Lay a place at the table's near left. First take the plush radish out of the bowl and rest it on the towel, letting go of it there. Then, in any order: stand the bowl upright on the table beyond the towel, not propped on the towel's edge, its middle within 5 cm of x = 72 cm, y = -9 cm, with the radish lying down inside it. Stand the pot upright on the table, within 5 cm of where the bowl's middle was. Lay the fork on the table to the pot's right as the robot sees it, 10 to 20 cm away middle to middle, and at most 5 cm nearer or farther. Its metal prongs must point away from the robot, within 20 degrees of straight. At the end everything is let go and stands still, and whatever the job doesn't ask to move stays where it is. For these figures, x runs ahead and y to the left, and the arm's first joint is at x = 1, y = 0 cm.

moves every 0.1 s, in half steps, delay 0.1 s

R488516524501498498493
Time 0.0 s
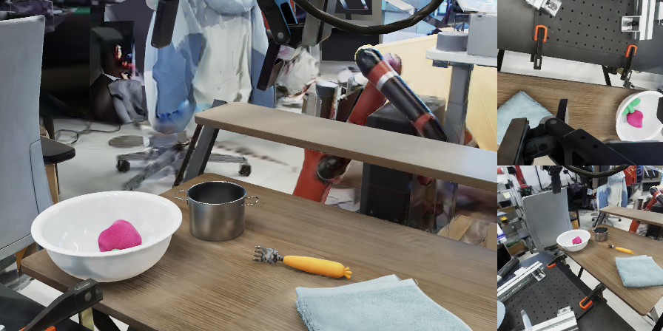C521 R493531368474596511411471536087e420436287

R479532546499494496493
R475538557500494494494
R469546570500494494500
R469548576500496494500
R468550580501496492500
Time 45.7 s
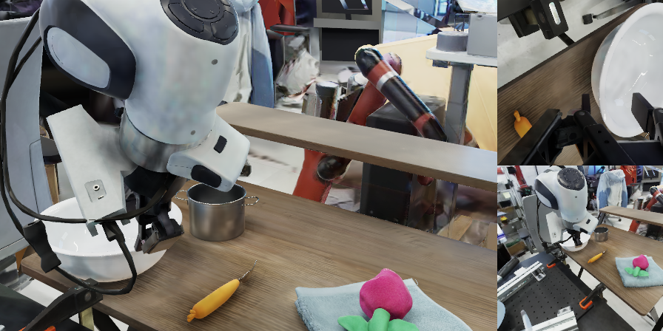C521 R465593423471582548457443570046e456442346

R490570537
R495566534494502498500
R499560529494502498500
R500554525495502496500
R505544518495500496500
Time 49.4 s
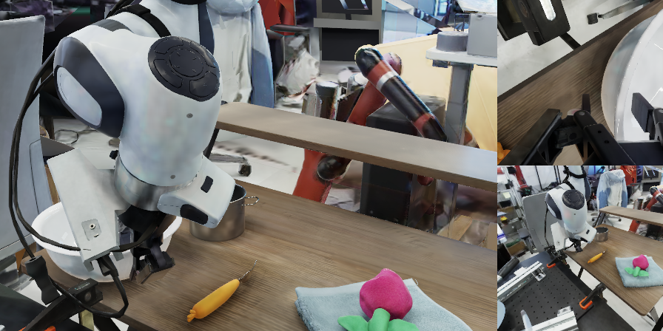C521 R461607430472584547456445571046e465453359

hold
R497500503501500503460
R497500503501500503460
R497500501501500503460
R499500502500500500466
R500500500500500500476
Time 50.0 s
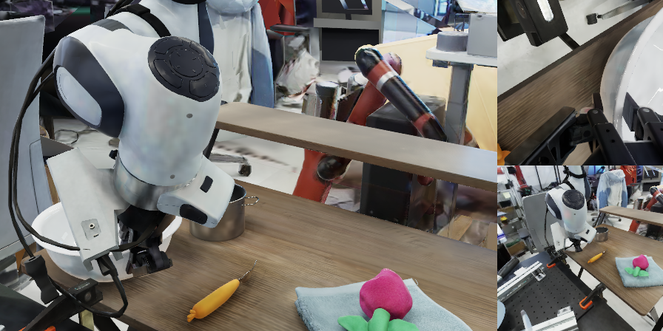C521 R461607431471584547456445571020e465453359

R500500500500500500485
R501502498500500500489
R503502499500500500489
R502502501500500500489
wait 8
R502464501
R502424501
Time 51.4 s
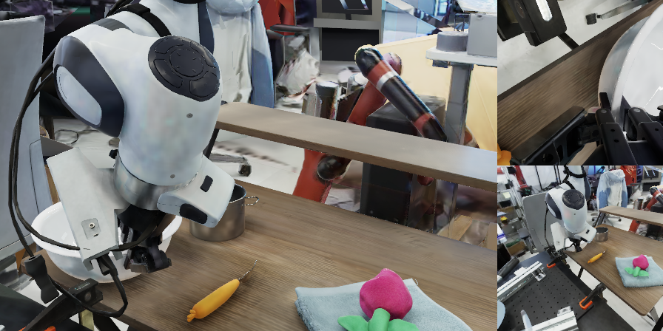C521 R461607431471583547456445571011e464452358

R525388500
R548356501
R568374497
R581406490
R585444485
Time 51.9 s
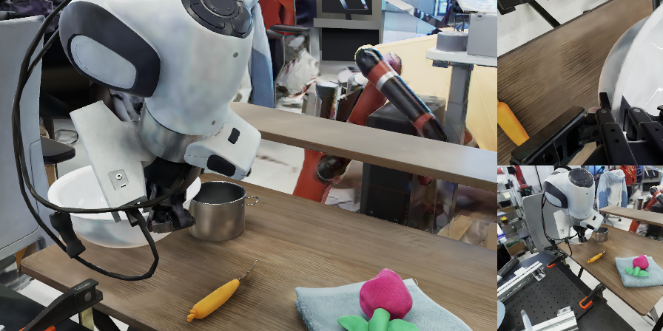C521 R470592432471584547455445571011e459445350

R563470487
R565484494
R570486504
R584484514
R573486521
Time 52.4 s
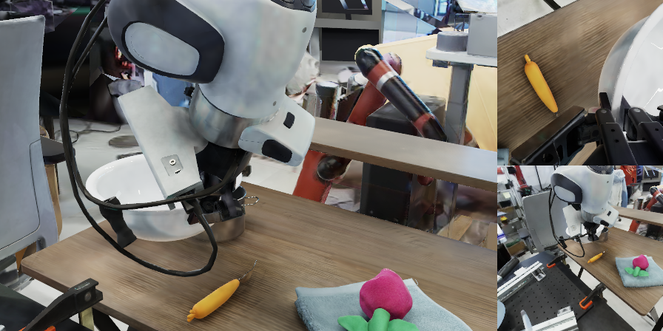C521 R484589427472584546455446571011e459442345

R579490523
R583496523
R593498524
R579498523
R582502524
